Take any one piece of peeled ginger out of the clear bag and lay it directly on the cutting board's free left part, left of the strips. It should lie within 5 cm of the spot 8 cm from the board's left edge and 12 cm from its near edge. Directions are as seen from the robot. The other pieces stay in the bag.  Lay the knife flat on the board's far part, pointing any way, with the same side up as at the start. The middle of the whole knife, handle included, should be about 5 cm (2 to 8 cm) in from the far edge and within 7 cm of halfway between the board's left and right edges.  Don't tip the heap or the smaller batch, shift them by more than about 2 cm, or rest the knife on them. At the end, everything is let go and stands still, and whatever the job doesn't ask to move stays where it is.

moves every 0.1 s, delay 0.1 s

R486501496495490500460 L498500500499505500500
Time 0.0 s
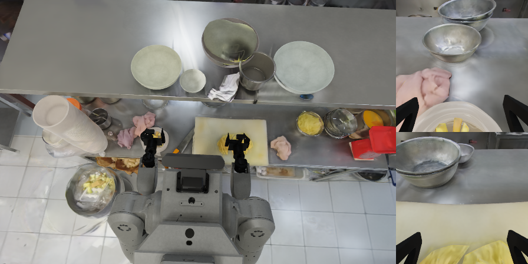C571 R558818356501538592600503498089e548805197 L437820362503537593600499497089e438806203

R474500492490480499460 L499498501498509499500
R464498489487472496469 L494496501496513500500
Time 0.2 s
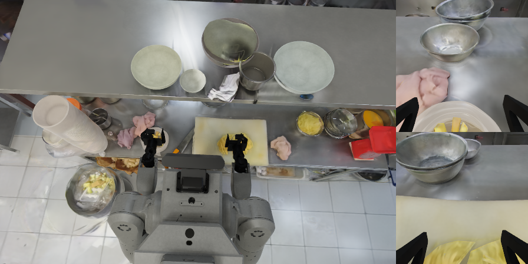C571 R553819354492543590600504507066e552805197 L438820361507538592600499493089e436806203

R463495490488469494490 L491495502496515501500
R456496490487465492500e584497543 L493494502496517501500
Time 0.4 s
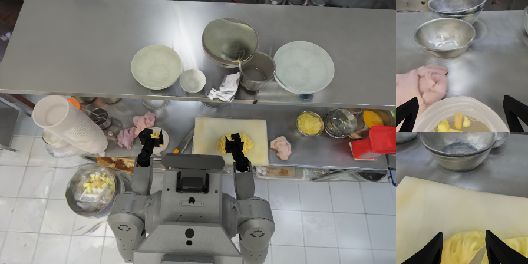C571 R546820352478551583597504524044e562805199 L436821361514542590599499485089e429806204

R452498487485461490500e591494559 L492494503497516501500
R448499485484457487500e597489578 L493495503497516501500
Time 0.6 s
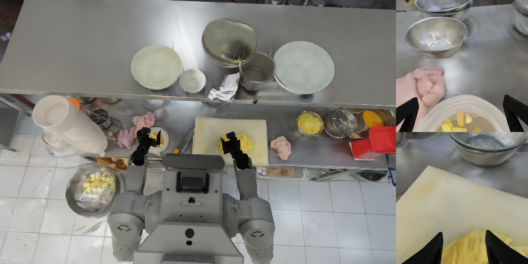C571 R539820351466556575592504539044e573805203 L434819361524544586596499473089e419805206

R444499483483453484500e600483599 L493497502496516502500
R441499481484449480500e603473621 L493497502496516502500
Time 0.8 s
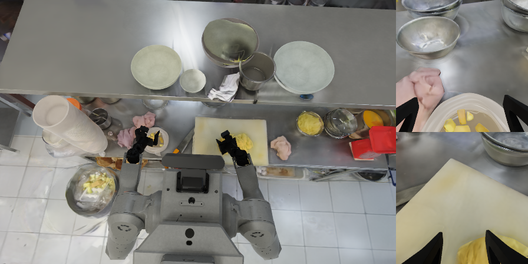C571 R531819350455562565584504554044e583805211 L433819361534547582593498463089e410804208

R440500479484446477500e614450652 L493495503496516502500
R441503477486441473500e621417691 L493496503497514502500
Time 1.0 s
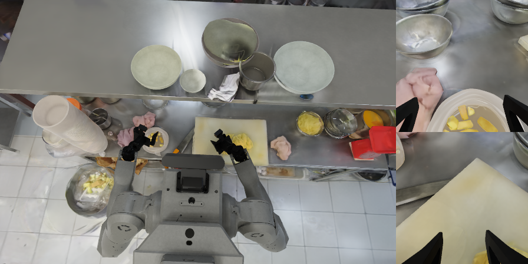C571 R522818349447566554574504567044e592804220 L431819361542550576588498453089e401802211

R454505477487449474500e616403689 L495496503499507502500
R452510471486443467500e604379720 L496497502499507501500
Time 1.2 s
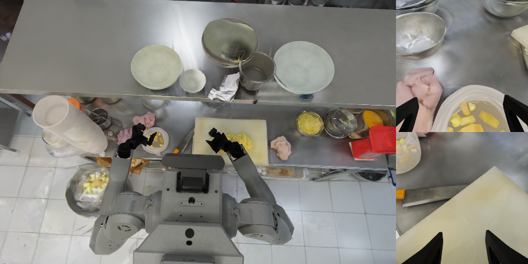C571 R515817349443567547566503575044e599802230 L429819361547552571584499446089e394800214

R448514466487435461500e584359746 L499498501498509500500
R445518462488427454500e559343768 L499497501498510501500
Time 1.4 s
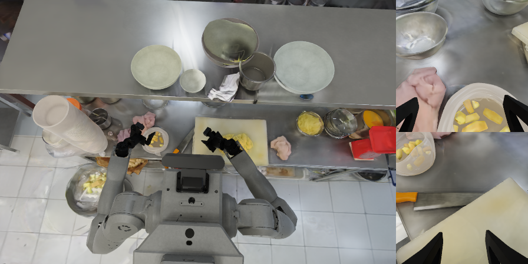C571 R508815348439567541558503581044e603801238 L429819361550554568581498442089e391798216

R441523458491420446500e532329785 L496495504499507502500
R439528455494412439500e502317798 L498495503500506501500
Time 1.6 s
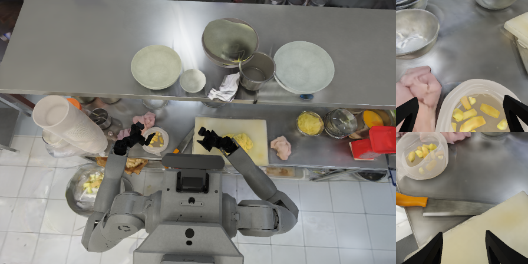C571 R501813348436567536551502586044e605800247 L428819361553556564578498437089e386796218

R436532452499404432500e471307807 L500497502500503500500
R432537450504396425500e438296813 L501498502
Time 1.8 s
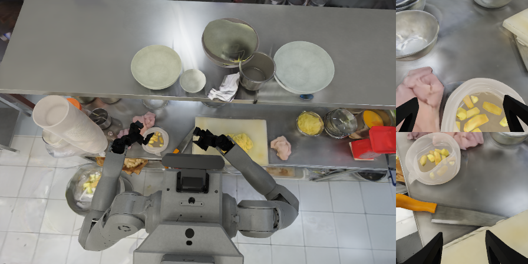C571 R494811347433567531543501590044e606798255 L427818361554556562576499435089e384795220

R427540447510389419500e406289814 L503498502
R423544445517381413500e374282811 L503498502
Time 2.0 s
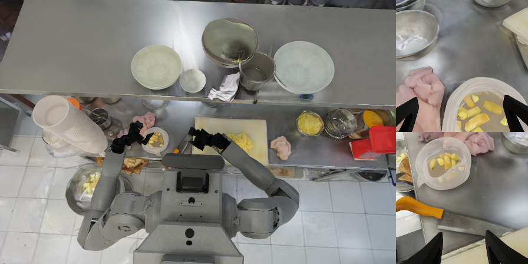C571 R488809345431568526536500593044e607796263 L427818361554556562576499435089e383795220

R422554446523377409500e352285801 L503497502
R421564447530373406500e330288790 L502499501
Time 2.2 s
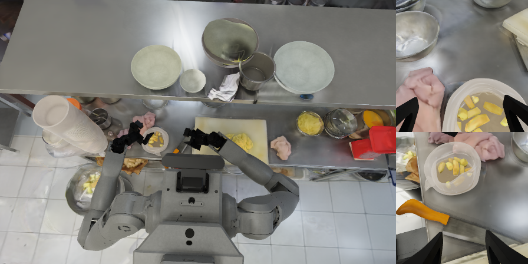C571 R482808344431569522529499596044e607794271 L427818362554556562576499435089e383795220

R430578451531377407500e330305771
R440591455532381408500e330321752
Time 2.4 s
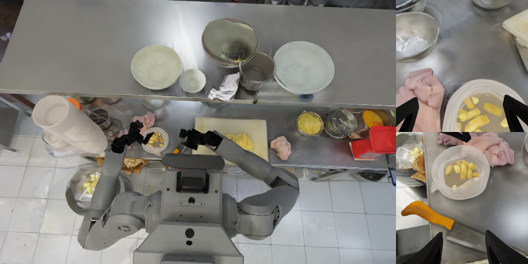C571 R477807342430570517522497598044e607791278 L427817362555556562576499435089e383795220

R450593459533385409500e332327737
R461595464533390410500e334333721
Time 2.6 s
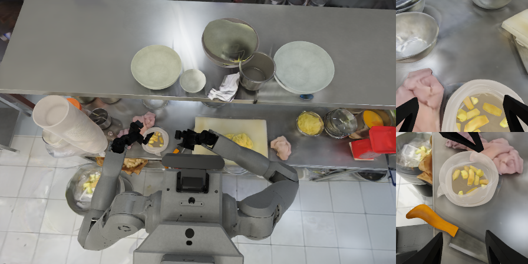C571 R472806340430570513514496599044e606788286 L428817362555556562576499435089e383795220

R472597468534394411500e338339706
R482598473534399413500e342346691
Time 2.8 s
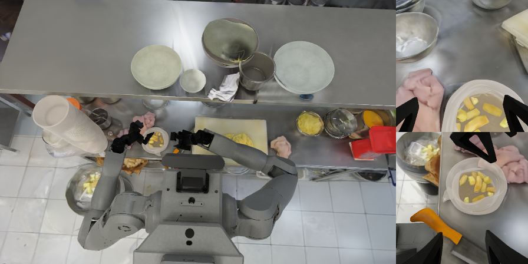C571 R466805338430571508506494600044e604785294 L428817362555556562576499435089e383795220

R492599478534403414500e346353676
R501598483534408416500e351361661
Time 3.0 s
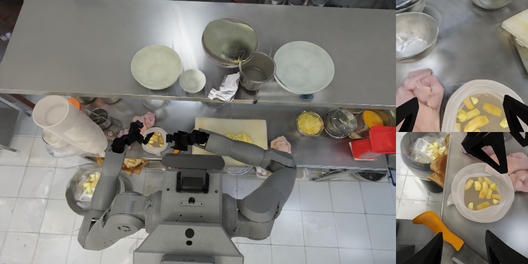C571 R462805336432573504498492600044e602781301 L428817362555556562576499435089e383795220

R509597488534413418500e357370646
R517595494534418421500e363379631
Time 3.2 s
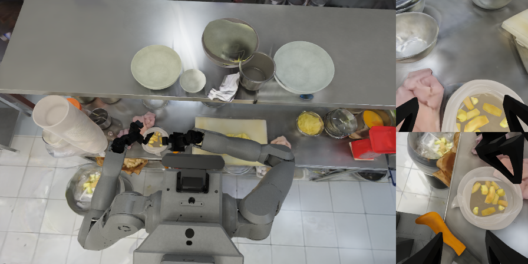C571 R458807333435576500488491599044e599776309 L428817362555556562576499435089e383795220

R523591499534424425500e370389616
R528586506533430429500e379399601
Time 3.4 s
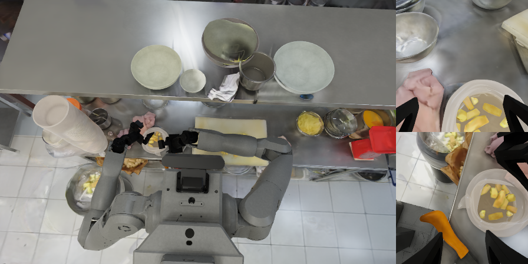C571 R455809330440580494477490597044e595771316 L428817362555556562576499435089e383795220

R532579511531437434500e388411586
R534570516529444440500e400422572
